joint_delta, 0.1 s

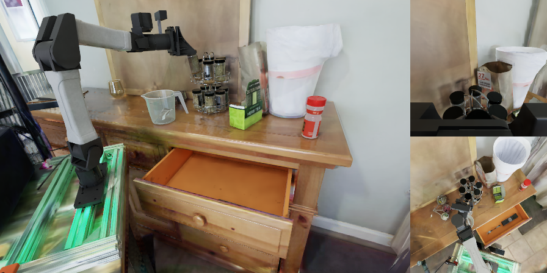R joints 44 94 82 10 39 1, 430 268 268, 100 9 -3, 9 -100 0, 41. Camera 207 -587 340, 25 85 -47, 95 -32 -7

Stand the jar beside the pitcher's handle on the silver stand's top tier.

R496526502489495520459
